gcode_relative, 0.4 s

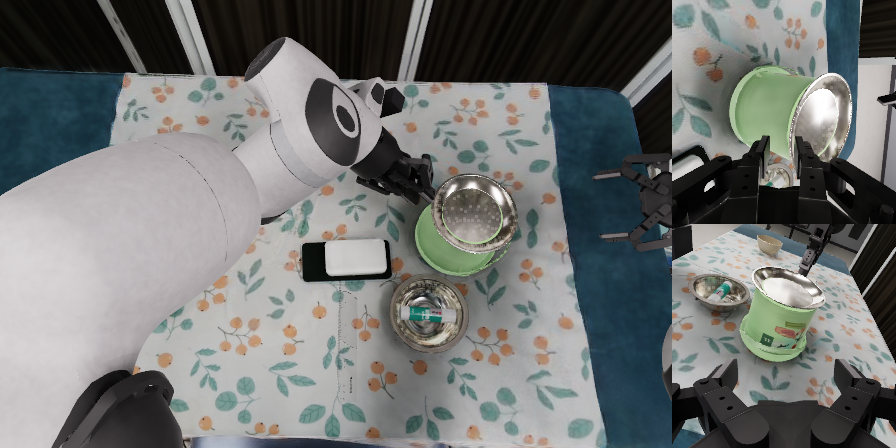R 568 -424 152, 2 89 -46, 95 13 30, 85. L 577 -135 153, -16 -67 -72, -15 -71 69, 24. Camera 257 -8 834, 36 0 -93, 4 -100 1

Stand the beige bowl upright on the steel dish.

T1 G91 G1 X0.0 Y0.0 Z0.0 A0.0 B0.0 C0.0 S85.0
T2 G91 G1 X-31.2 Y79.9 Z-6.6 A11.0 B-2.7 C-0.5 S23.6
